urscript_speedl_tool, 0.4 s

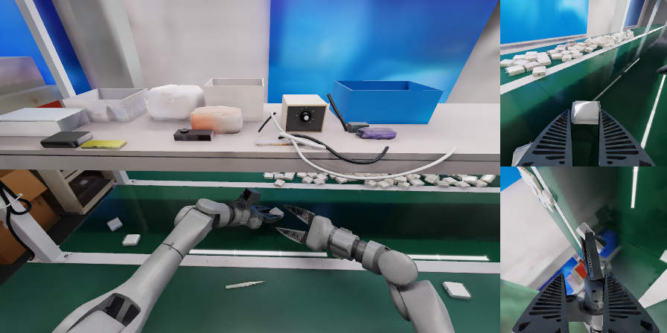R 116 540 501, -68 24 69, -35 72 -60, 70. L 90 616 596, 68 53 52, 63 -5 -78, 48. Base. Camera 658, 0 54 84, 100 1 0

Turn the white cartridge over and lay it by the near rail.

speedl(in_tool([0.005, 0.005, 0.000, -0.01, 0.00, 0.08]), a=5) # right
rq_move(105) # right
speedl(in_tool([0.022, 0.005, -0.052, -0.08, 0.27, -0.25]), a=5) # left
rq_move(165) # left
set_base([0.000, 0.000, 0.000])
